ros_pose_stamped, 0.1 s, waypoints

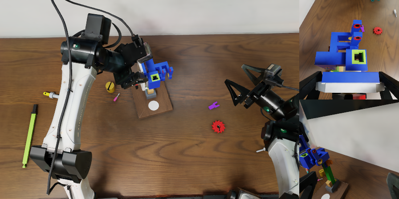R 374 -235 313, 75 66 0, 65 -74 -19, 88. L 399 56 312, 17 -69 -70, -97 -24 0, 68. Camera 50 42 932, 38 -1 -93, -3 -100 0
right_pose: {position: {x: 0.3743, y: -0.2346, z: 0.3134}, orientation: {x: -0.684, y: -0.187, z: -0.634, w: 0.309}}
right_gripper: {position: 0.0884}
left_pose: {position: {x: 0.3992, y: 0.0559, z: 0.3123}, orientation: {x: 0.728, y: -0.568, z: 0.302, w: 0.238}}
left_gripper: {position: 0.0680}

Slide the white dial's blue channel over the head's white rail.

right_pose: {position: {x: 0.3745, y: -0.2345, z: 0.3130}, orientation: {x: -0.686, y: -0.185, z: -0.633, w: 0.307}}
right_gripper: {position: 0.0897}
left_pose: {position: {x: 0.3958, y: 0.0512, z: 0.3144}, orientation: {x: 0.726, y: -0.572, z: 0.300, w: 0.237}}
left_gripper: {position: 0.0279}
